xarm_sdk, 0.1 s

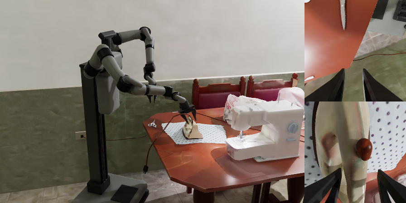R 588 -38 91, 45 -3 -89, 79 49 38, 49. L 266 126 125, 0 -1 -100, -99 -15 0, 25. Camera 905 -1661 818, -32 88 -34, 94 34 0
right.set_servo_cartesian([587.9, -37.9, 90.6, 157.0, 14.1, 116.0])
right.set_gripper_position(465)
left.set_servo_cartesian([266.4, 126.4, 125.5, -180.0, -0.6, -81.6])
left.set_gripper_position(240)

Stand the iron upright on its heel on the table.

right.set_servo_cartesian([587.0, -37.3, 86.2, 157.3, 13.6, 115.8])
right.set_gripper_position(476)
left.set_servo_cartesian([266.4, 126.2, 125.6, -180.0, -0.7, -81.6])
left.set_gripper_position(251)
